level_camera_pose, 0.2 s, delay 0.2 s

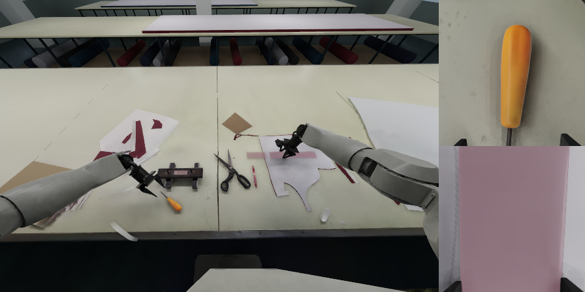R 412 755 538, -27 96 -4, -3 4 100, 52. L -302 684 264, 60 70 -38, -53 -1 -85, 51. Base. Head 0 51. Camera 772, 0 78 63, 100 0 0
R603689385473596496497504600052 L424671316560570462447499415051 B500500500 E500500

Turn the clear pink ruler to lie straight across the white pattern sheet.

R603689385473596496497504600065 L425671316560570462447499415050
